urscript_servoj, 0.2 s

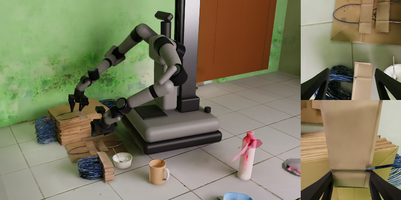R joints -38 41 -56 -104 -38 34 -66, 545 -141 205, 24 -2 -97, 94 24 23, 47. L joints -28 68 -48 -104 13 4 -40, 478 199 195, 24 -56 -80, -97 -15 -18, 64. Torso joints 11. Base. Camera 743 1682 921, -33 -88 -34, -94 35 0
servoj([-0.6615, 0.7203, -0.9731, -1.8077, -0.6711, 0.6020, -1.1510]) # right
rq_move(121) # right
servoj([-0.4801, 1.1801, -0.8413, -1.8199, 0.2193, 0.0637, -0.6895]) # left
rq_move(73) # left
set_torso([0.011])
set_base([0.000, 0.000, 0.0000])

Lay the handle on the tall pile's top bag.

servoj([-0.6614, 0.7781, -0.9450, -1.8042, -0.6476, 0.5535, -1.1486]) # right
rq_move(135) # right
servoj([-0.4524, 1.1993, -0.8133, -1.7396, 0.2050, -0.0229, -0.7256]) # left
rq_move(72) # left
set_base([0.000, 0.000, -0.0001])
